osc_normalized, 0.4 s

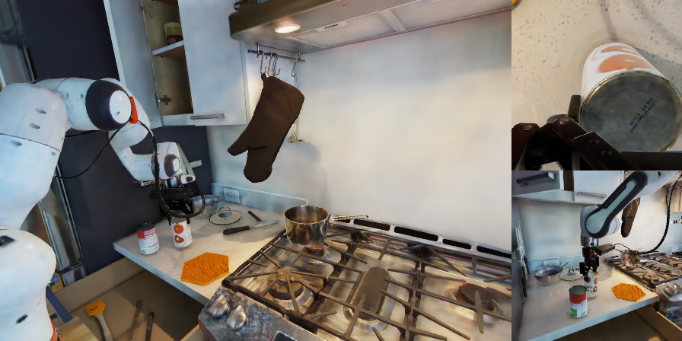R 552 315 108, 0 -1 -100, -56 83 -1, 75. Camera 0 -563 563, 76 61 -25, 61 -79 -8

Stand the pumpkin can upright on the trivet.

[-0.001, 0.001, 0.001, 0.000, 0.000, 0.000, 0.22]
